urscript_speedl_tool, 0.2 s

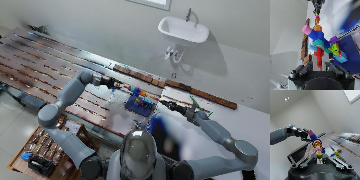R 204 1034 609, -90 1 44, 38 54 75, 14. L -73 1018 730, 86 49 12, -31 70 -64, 29. Camera 1229, 1 83 56, 100 -2 0

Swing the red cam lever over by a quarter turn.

speedl(in_tool([0.001, 0.001, 0.012, 0.00, 0.00, 0.00]), a=5) # right
rq_move(255) # right
speedl(in_tool([0.000, 0.000, 0.000, 0.00, 0.00, 0.00]), a=5) # left
rq_move(181) # left
